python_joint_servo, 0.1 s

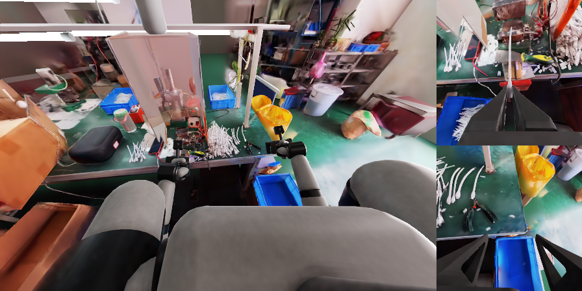R joints 9 18 3 -123 2 61 -3, 569 -278 112, 74 -11 -66, 3 -98 20, 89. L joints 29 20 6 -146 13 65 14, 459 265 110, 72 21 -66, 11 -98 -18, 11. Torso joints 651. Base. Camera 65 59 630, 70 0 -72, 0 -100 0
right.servo_j([0.161, 0.321, 0.057, -2.148, 0.031, 1.067, -0.055])
right.gripper.move(0.089)
left.servo_j([0.508, 0.352, 0.100, -2.543, 0.223, 1.136, 0.249])
left.gripper.move(0.011)
torso.move(0.651)
base.move(0.000, 0.000, 0.000)

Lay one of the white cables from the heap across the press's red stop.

left.servo_j([0.508, 0.351, 0.097, -2.543, 0.223, 1.136, 0.249])
left.gripper.move(0.024)
base.move(0.000, 0.000, -0.001)
